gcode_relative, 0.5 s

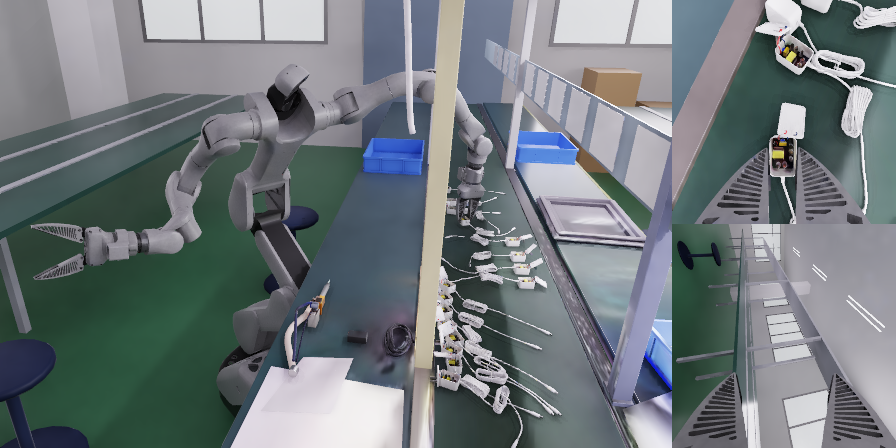R 46 -789 266, 0 -98 18, -13 18 98, 119. L 205 714 33, -15 7 -99, 42 91 0, 35. Base. Head 32 44. Camera 1405 -888 822, -73 56 -39, 61 79 0

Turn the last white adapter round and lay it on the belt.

T2 G91 G1 X6.0 Y0.1 Z21.6 A-0.1 B-0.3 C-0.2 S28.9
